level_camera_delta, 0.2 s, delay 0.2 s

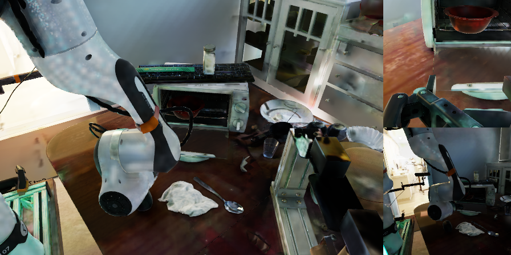R -99 565 657, 15 33 93, 99 1 -17, 86. Camera 678, 0 60 80, 100 0 0

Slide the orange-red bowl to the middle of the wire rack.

R511490536520513495499
